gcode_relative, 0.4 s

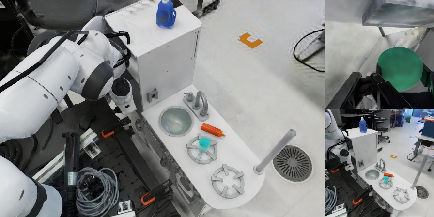R 423 420 -18, 9 42 -90, 72 60 35, 57. Camera 225 -308 1113, 27 45 -86, 86 -51 0

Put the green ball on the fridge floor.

G91 G1 X-0.3 Y-0.4 Z0.4 A-0.1 B-0.4 C-0.4 S17.0
